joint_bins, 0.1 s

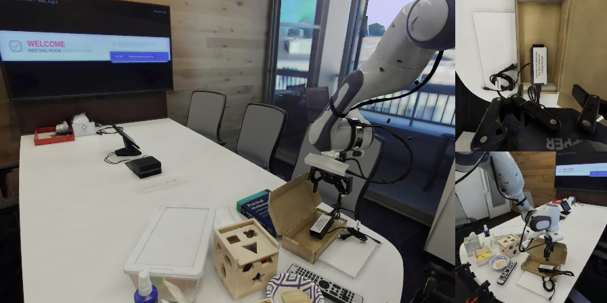R joints -10 44 -11 -108 14 152 46, 587 -228 146, 2 0 -100, 98 20 2, 88. Camera 84 558 636, 77 -53 -35, -56 -83 2

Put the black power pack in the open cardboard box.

128 128 128 128 128 128 128 255
